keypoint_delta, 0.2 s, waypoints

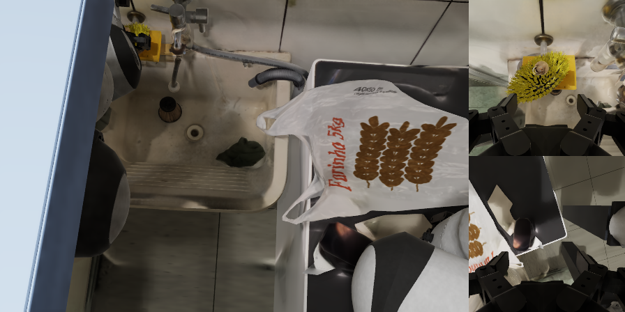R 268 757 83, -1 100 -3, -36 -3 -93, 85. L -238 939 576, 4 92 40, 100 0 -9, 76. Camera 1405, 0 94 33, 100 0 0

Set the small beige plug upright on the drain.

L495485529501503496492502491
